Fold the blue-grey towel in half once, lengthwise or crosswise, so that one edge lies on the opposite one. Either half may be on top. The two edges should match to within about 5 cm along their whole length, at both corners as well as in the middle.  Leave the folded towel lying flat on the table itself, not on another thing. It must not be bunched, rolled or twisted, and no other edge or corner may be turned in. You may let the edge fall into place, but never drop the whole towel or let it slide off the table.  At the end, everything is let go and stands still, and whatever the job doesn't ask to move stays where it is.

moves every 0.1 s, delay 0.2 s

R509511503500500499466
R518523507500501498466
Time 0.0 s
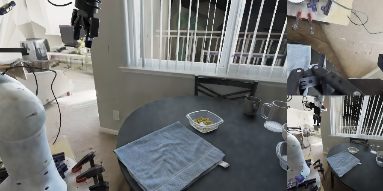C525 R440526412472596502433479571085e389477317

R527534510500501497469
R533540510499501496478
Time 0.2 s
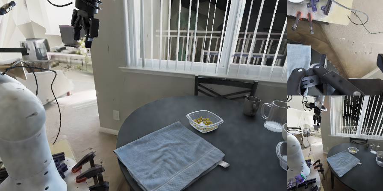C525 R441527412472596502433479571078e389476317

R536542509499500496487
R536541509499500495495
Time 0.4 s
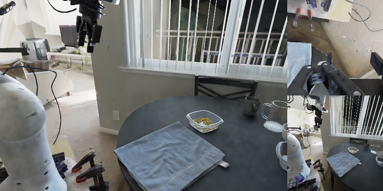C525 R444532414473596503434479572061e390476318

R536541509499500495500
R535540509499500495500
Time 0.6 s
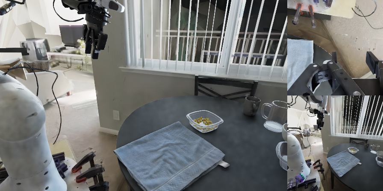C525 R448538416474597503434480573051e392474320

R535540509498500494500
R534540509498500494500
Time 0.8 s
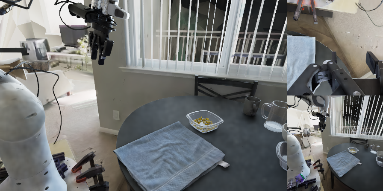C525 R453544418476597503435482573051e394473323

R534541509498500494500
R534541508499499495500
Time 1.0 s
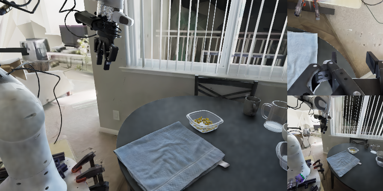C525 R457549419478597503435483574051e396472325

R534541508499499495500
R534541508499499495500
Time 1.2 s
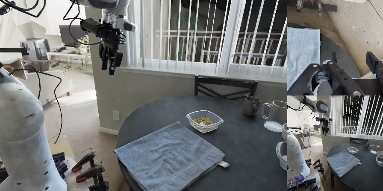C525 R461555421480598502436485575051e398471328

R534541508499500495500
R533541509499500495500
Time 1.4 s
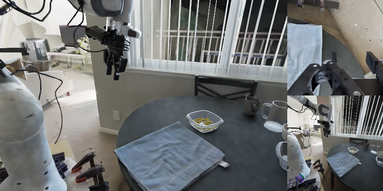C525 R466561422482598502436486575051e401470332

R533542509498499495500
R533542509498499495500
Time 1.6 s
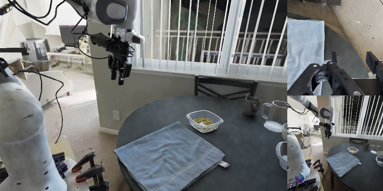C525 R470567424483599502436487576051e405469335

R533542509498499495500
R533543509499500495500
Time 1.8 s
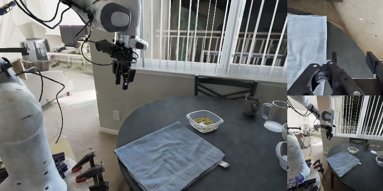C525 R474573425485599502437489576051e408468339

R532543509499500495500
R531543509499500495500
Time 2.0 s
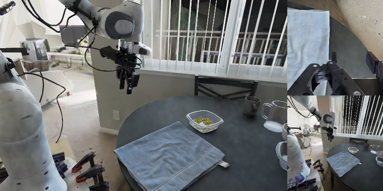C525 R478579427487599502437491577051e413468343

R530543509499500495500
R530543509499500495500
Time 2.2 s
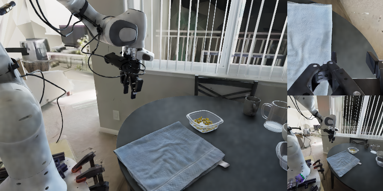C525 R482586428489599502437492577051e417468347

R530543510498501495500
R530544511498502495500
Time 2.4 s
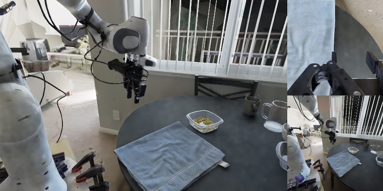C525 R486592429491600502437493577051e422468351

R530544512499502495500
R529544513499502495500
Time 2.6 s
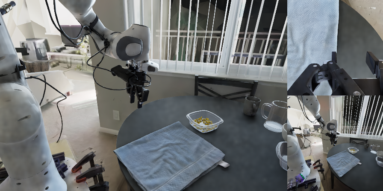C525 R489599430493600501436495577051e426469354

R528545512499502496500
R528545512499502496500
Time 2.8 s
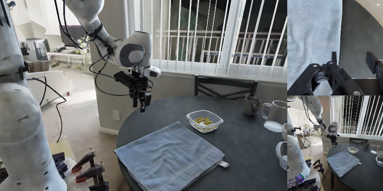C525 R493605431496600501437497577051e431471359

R527546511499502497500
R527547510500502497500
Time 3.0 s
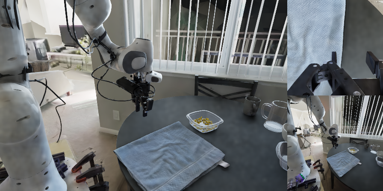C525 R495612432497600500437498578051e436473363

R525546509
R521535508
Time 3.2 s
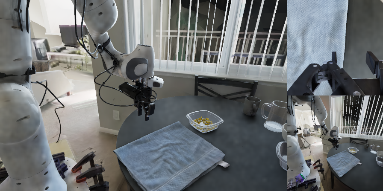C525 R498618433498600500438499578051e441476366

R517530507
R514524507
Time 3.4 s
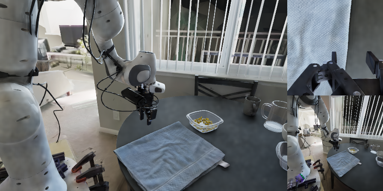C525 R500625434499600500438499578051e446479370

R512521506
R511519505
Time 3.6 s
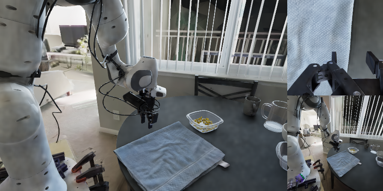C525 R502630435498600500438499579051e449482373

R510516504
R510513503
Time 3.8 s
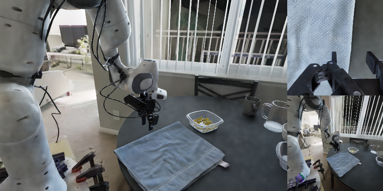C525 R502633435498600500438499579051e451483374

R509511503
R509510503
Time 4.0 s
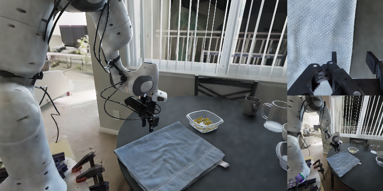C525 R503636435498600500438499579051e453485375

R508510503
R508509503
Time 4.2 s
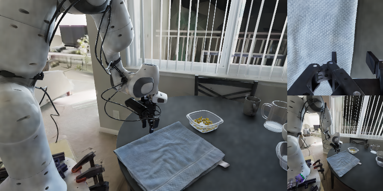C525 R503637435498600500438499579051e454486376

R508507503
R508504503
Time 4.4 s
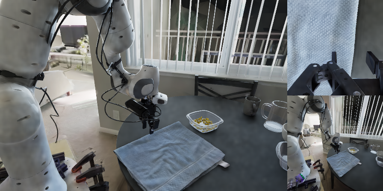C525 R503639436498600500438499579051e455487377

R508501503
R507500502
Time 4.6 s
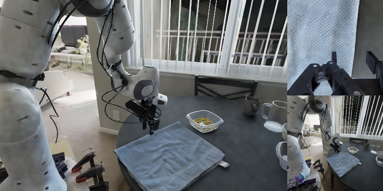C525 R503640436498600500438499579051e455487378

R507499502
R505500501
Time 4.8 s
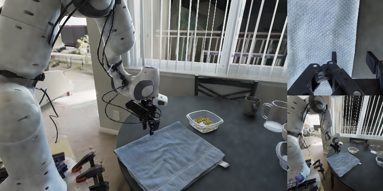C525 R504640436498600500438499579051e456488378

R503500501
hold
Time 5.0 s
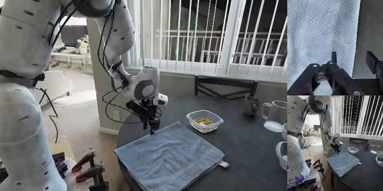C525 R505640436499600500438499579051e456488378

hold
hold
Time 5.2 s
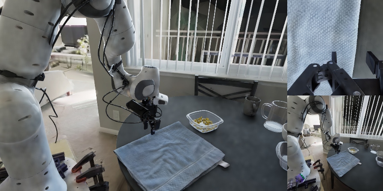C525 R505640436500600500439500579051e456488378

hold
R499502501
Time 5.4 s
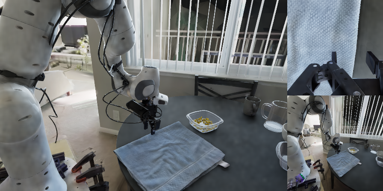C525 R505640436500600500439500579051e456488378

R498505502499500501500
R498507502
R498509503
R498510502
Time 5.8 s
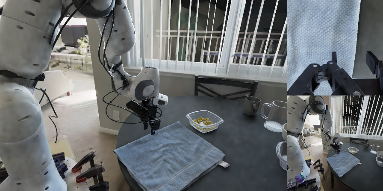C525 R505641437500600500439500579051e456488379

R499510501
R500508501
